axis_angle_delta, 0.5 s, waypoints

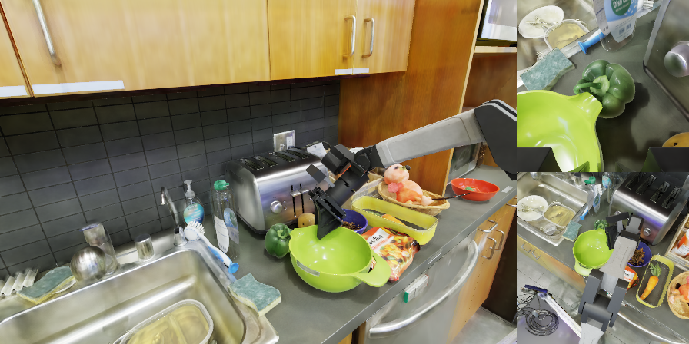R 496 179 68, 30 68 -67, 84 -52 -16, 29. Camera 79 613 469, 80 -49 -34, -54 -84 -7

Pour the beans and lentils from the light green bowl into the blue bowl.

position: 0.5 0.4 0.2; rotation: -0.19 -0.88 -0.43 4.4; gripper: 3.0
